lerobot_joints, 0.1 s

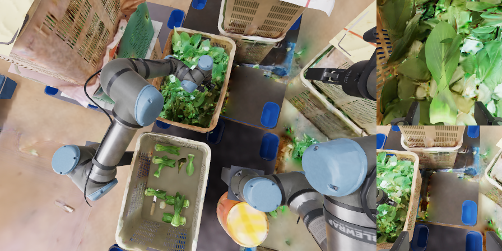R joints -74 -54 -111 -79 84 15, 369 -446 1077, 48 1 -88, -1 -100 -2, 88. L joints -121 -150 -80 -39 89 -188, 549 -105 469, 0 1 -100, 40 92 0, 66. Camera 99 -133 1533, 17 8 -98, 16 -99 -6
{"right_j1.pos": -73.6, "right_j2.pos": -53.7, "right_j3.pos": -111.3, "right_j4.pos": -78.6, "right_j5.pos": 84.0, "right_j6.pos": 15.4, "right_grip.pos": 100, "left_j1.pos": -121.3, "left_j2.pos": -150.4, "left_j3.pos": -79.6, "left_j4.pos": -38.9, "left_j5.pos": 89.4, "left_j6.pos": -188.1, "left_grip.pos": 75}

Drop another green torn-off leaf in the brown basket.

{"right_j1.pos": -73.6, "right_j2.pos": -53.7, "right_j3.pos": -111.3, "right_j4.pos": -78.6, "right_j5.pos": 84.0, "right_j6.pos": 15.4, "right_grip.pos": 100, "left_j1.pos": -121.2, "left_j2.pos": -150.3, "left_j3.pos": -79.6, "left_j4.pos": -39.0, "left_j5.pos": 89.4, "left_j6.pos": -188.0, "left_grip.pos": 75}
